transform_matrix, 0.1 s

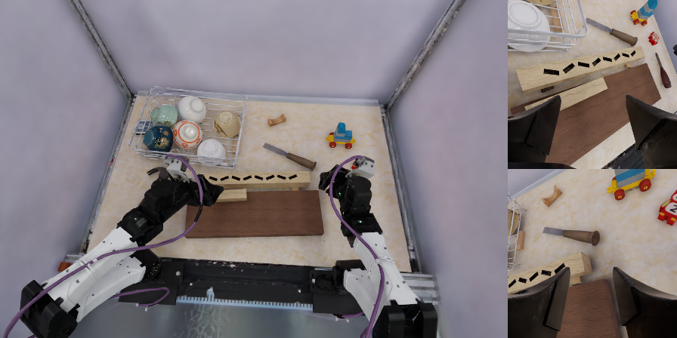R 313 -268 151, 91 5 -41, -12 -92 -38, 57. L 245 131 181, 78 -50 -38, -29 -82 49, 88. Camera -98 -30 987, 46 2 -89, 5 -100 0
right matrix: 0.396 -0.123 0.910 0.313 -0.393 -0.919 0.047 -0.268 0.830 -0.376 -0.412 0.151; gripper: 0.057
left matrix: 0.557 -0.288 0.779 0.245 0.269 -0.824 -0.498 0.131 0.785 0.487 -0.382 0.181; gripper: 0.088

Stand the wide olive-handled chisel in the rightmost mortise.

right matrix: 0.514 0.105 0.851 0.342 -0.158 -0.964 0.214 -0.253 0.843 -0.244 -0.479 0.153
